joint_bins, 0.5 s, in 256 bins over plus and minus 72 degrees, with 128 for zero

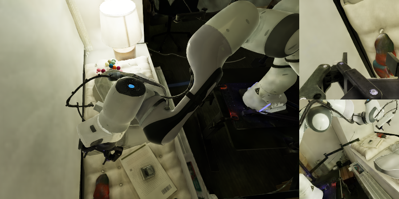R joints 3 50 23 -74 -20 154 -50, 820 306 194, 46 27 -85, -88 29 -38, 65. Camera 632 432 756, -3 -55 -84, -100 5 0

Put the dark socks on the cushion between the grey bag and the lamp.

114 111 121 103 139 141 145 189
